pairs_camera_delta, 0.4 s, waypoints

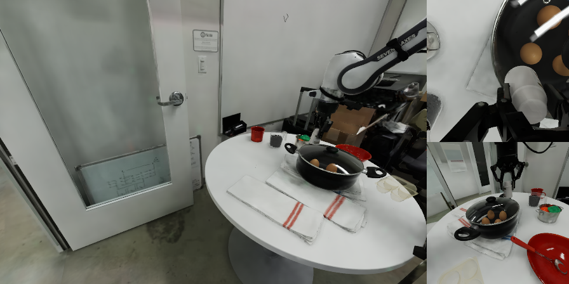R 488 -33 797, -1 89 46, -13 45 -88, 39. Camera 516, 1 -89 -46

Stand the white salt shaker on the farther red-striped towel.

position x=-53 y=+17 z=-53 rotation rx=+0.0 ry=+1.8 rz=+0.9 grip=-39
